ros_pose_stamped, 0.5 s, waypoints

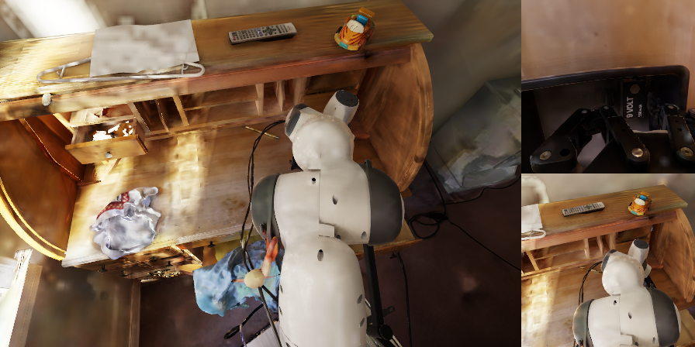R 485 535 201, 0 14 -99, 42 90 13, 44. Camera 3 179 1026, 26 42 -87, 85 -53 0
pose: {position: {x: 0.4850, y: 0.5347, z: 0.2006}, orientation: {x: -0.213, y: -0.974, z: -0.069, w: 0.013}}
gripper: {position: 0.0445}

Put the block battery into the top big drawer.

pose: {position: {x: 0.4879, y: 0.5404, z: 0.1982}, orientation: {x: -0.214, y: -0.973, z: -0.087, w: 0.017}}
gripper: {position: 0.0444}
